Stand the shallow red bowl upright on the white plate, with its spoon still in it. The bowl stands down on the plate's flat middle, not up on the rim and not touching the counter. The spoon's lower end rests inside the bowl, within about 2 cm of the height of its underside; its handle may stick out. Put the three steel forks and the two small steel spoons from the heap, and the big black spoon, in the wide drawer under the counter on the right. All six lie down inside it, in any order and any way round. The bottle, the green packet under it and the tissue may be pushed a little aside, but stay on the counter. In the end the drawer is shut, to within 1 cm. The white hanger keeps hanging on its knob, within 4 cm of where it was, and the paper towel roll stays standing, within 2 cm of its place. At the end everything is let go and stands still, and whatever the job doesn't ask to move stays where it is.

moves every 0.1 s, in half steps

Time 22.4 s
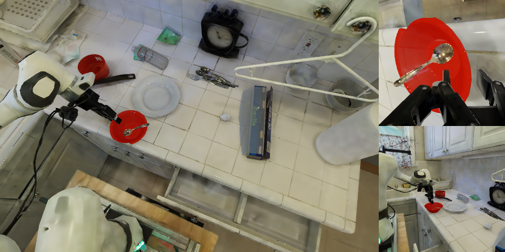C568 R426696333555579473430562536040e363603241

hold
hold
R500500500498498500460
R502500500498500500460
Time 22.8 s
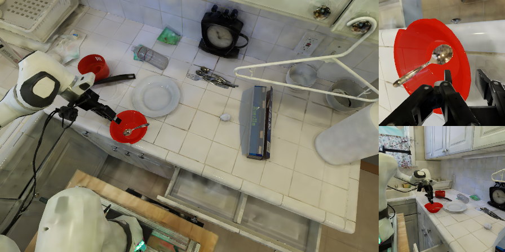C568 R426696333555579473430561536032e364603241

R502500500498500498464
R502500500498500498474
R502500500498500498485
R502498502498500498495
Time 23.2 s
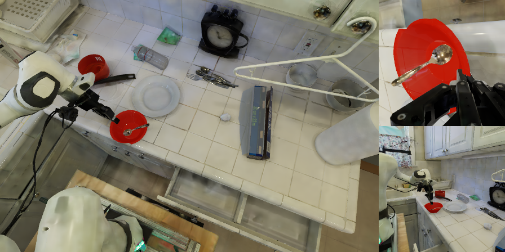C568 R426696333555579473429561535004e364603241

hold
hold
hold
hold
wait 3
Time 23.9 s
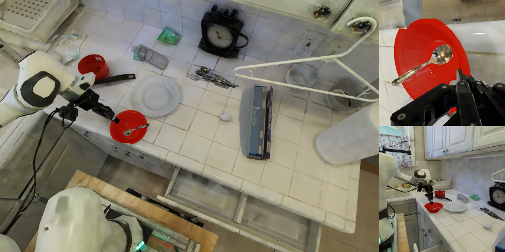C568 R426696333555579472430562535003e364603242

hold
hold
hold
hold
R503462506
